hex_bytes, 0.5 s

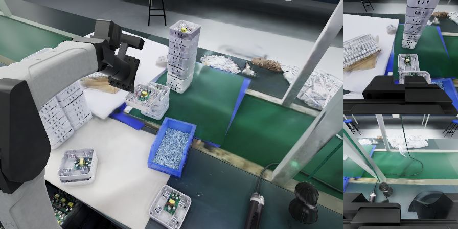R 416 356 76, 33 66 67, 89 1 -45, 74. L -130 430 504, 28 74 61, 91 0 -42, 2. Camera 585, 1 73 68, 100 -2 0

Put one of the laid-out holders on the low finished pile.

8008008008008008000008457DF83580A80E7FAFFF
